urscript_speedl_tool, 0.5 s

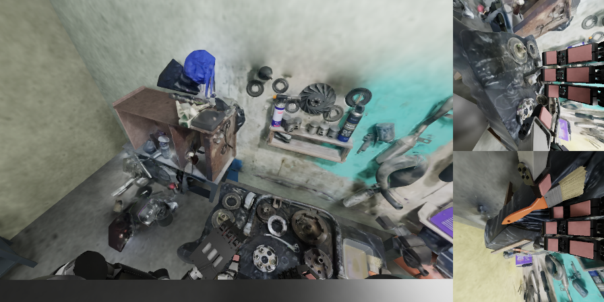R 300 910 111, -16 90 40, 67 -20 71, 34, tips -25 92 160, -27 137 164, -40 145 130, -37 164 104. L 48 786 243, 97 23 -10, -13 10 -99, 28, tips -21 -99 156, -31 -130 148, -41 -145 121, -39 -162 93. Base. Camera 927, 0 71 71, 100 0 0

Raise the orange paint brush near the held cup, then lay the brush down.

speedl(in_tool([0.005, 0.003, -0.012, 0.00, 0.00, 0.00]), a=5) # right
rq_move(184) # right
set_thumb([0.000, 0.000, 0.000]) # right
set_index([0.000, 0.000, 0.000]) # right
set_middle([0.000, 0.000, 0.000]) # right
set_ring([0.000, 0.000, 0.000]) # right
speedl(in_tool([0.000, 0.000, 0.000, 0.00, 0.00, 0.00]), a=5) # left
rq_move(198) # left
set_thumb([0.000, 0.000, 0.000]) # left
set_index([0.000, 0.000, 0.000]) # left
set_middle([0.000, 0.000, 0.000]) # left
set_ring([0.000, 0.000, 0.000]) # left
set_base([0.000, 0.000, 0.000])
